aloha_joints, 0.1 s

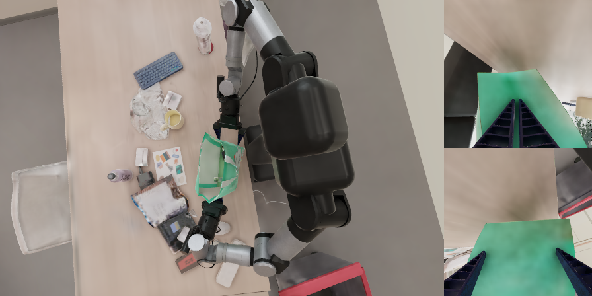R joints -35 -81 83 -127 -147 2 -1, 192 -83 99, 14 74 -65, -87 41 27, 100. L joints -38 46 -28 -67 102 97 1, 284 156 101, -41 -64 -65, 91 -33 -25, 9. Camera 253 41 1094, -2 -10 -100, -98 18 0
[-0.660, 0.796, -0.496, -1.163, 1.787, 1.699, 0.016, 0.08, -0.603, -1.409, 1.452, -2.215, -2.557, 0.040, -0.014, 0.97]

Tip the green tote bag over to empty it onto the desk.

[-0.705, 0.779, -0.552, -1.022, 1.915, 1.774, -0.027, 0.08, -0.484, -1.386, 1.258, -2.118, -2.643, 0.277, -0.002, 0.95]
